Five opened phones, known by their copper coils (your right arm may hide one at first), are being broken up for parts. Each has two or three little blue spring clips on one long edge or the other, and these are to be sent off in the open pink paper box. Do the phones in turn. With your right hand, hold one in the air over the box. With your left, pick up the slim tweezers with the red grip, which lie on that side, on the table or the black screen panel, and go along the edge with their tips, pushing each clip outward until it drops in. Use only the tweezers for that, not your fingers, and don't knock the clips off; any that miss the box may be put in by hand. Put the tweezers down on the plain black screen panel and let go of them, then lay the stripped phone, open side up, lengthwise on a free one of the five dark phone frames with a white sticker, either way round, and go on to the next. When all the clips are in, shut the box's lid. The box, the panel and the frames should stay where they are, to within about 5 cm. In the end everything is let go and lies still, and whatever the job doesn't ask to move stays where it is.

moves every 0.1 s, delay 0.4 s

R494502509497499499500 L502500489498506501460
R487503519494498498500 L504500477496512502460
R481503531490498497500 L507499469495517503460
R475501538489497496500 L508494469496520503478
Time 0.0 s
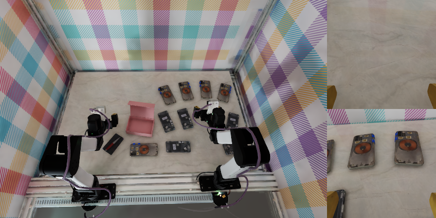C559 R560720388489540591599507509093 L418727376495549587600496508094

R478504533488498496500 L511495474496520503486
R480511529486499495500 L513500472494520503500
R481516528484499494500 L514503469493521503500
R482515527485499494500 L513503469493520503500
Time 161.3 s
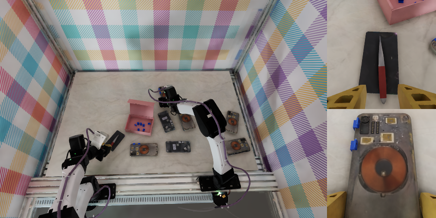C559 R508741414482572568597500525072 L427728332535571561588499452031

R500436507511495505490
R507441503510492504490
R516441497509489502490
R524431494511486501490
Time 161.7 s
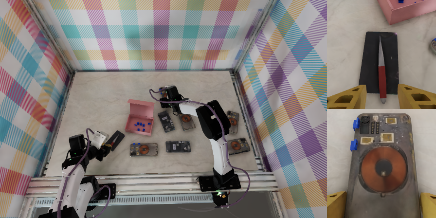C559 R510735411482573566596497529072 L427728332535571561588499452031

R518434497512489502490
R515440490513486502490
R514452480511483501490
R520459469510481500490
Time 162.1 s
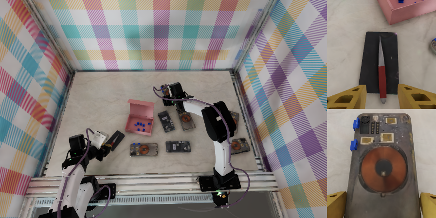C559 R514728410480573565594495534072 L427728332535571561588499452031

R513458480511485502490
R508457478513484502490
R501458473514481502490
R500462463513479501490
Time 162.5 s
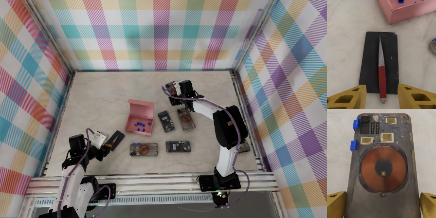C559 R524721404476573564589490544072 L427728332535571561588499452031

R497462462515479501490
R494462462517478502490
R492466463517479502490
R488468462517478503490
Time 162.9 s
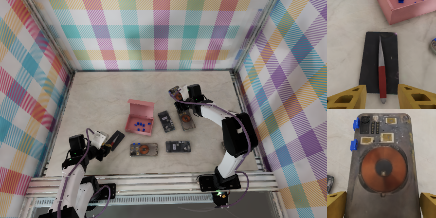C559 R530719394471574561582487555072 L427728332535571561588499452031

R485468463518478503490
R483468464518479503490
R480468464519478504490
R476470462518478504490
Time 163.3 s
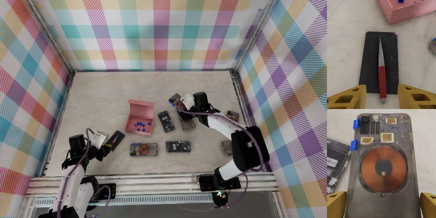C559 R531718381465573559573482566072 L427728332535571561588499452031

R475473460517477504490
R472475460516478504490
R470477459515479504490
R468480457514480503490
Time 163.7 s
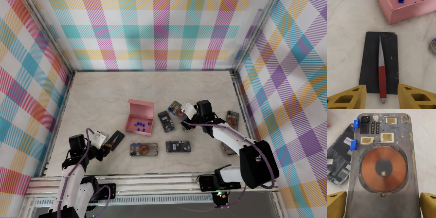C559 R531717367457570557559475576072 L427728332535571561588499452031

R477482469511485504490
R473484481511488503490
R466486490511490502490
R457487490511488502490
